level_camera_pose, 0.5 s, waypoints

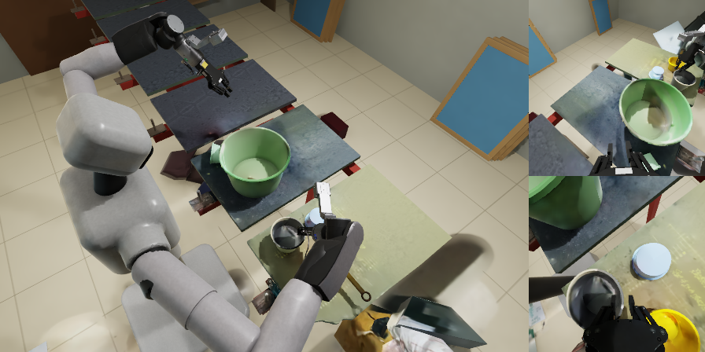R 137 904 437, -17 89 43, 98 20 -2, 21. L -126 709 891, 65 73 -20, -29 0 -96, 23. Camera 992, 0 81 59, 100 -1 0
R534726359483589543598520498021 L468677473565573480471500404023

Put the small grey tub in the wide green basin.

R533730360482589542598521498019 L468677473565573480471500404024
